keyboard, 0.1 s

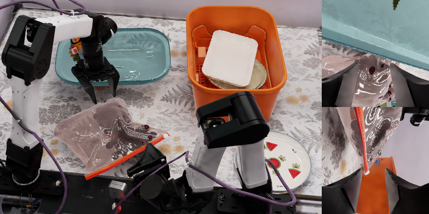R -34 1055 781, -49 16 86, -10 -99 12, 42. L -173 1076 1011, 2 100 -5, 87 1 50, 54. Camera 1145, 0 74 67, 100 0 0

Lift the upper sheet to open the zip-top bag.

L> x1
